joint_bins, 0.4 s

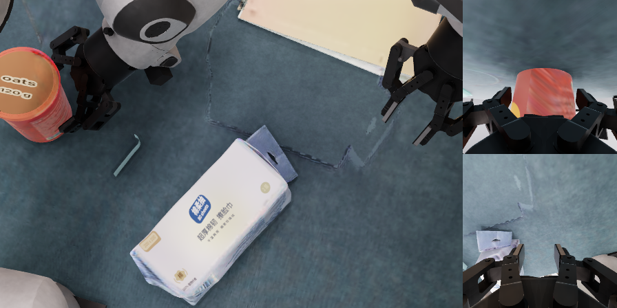R joints 25 2 -18 -134 15 110 -21, 380 -150 161, -45 17 -88, -42 -91 4, 40. L joints 15 27 -22 -135 44 104 -38, 316 332 33, -54 62 -57, -76 -65 0, 85. Camera 72 -11 903, 27 8 -96, 28 -96 0

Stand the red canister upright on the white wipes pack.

128 128 128 128 128 128 128 119 128 128 129 128 128 128 128 243
